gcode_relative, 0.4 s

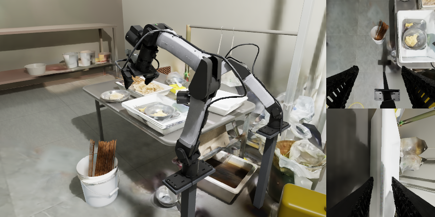R 427 -169 59, 52 -74 -42, 9 -45 89, 40. L 279 360 315, 50 3 -87, 0 -100 -3, 94. Camera -523 845 614, 72 -56 -40, -61 -79 0

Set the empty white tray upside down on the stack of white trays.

T1 G91 G1 X0.0 Y0.1 Z-1.0 A-0.2 B0.3 C0.0 S0.0
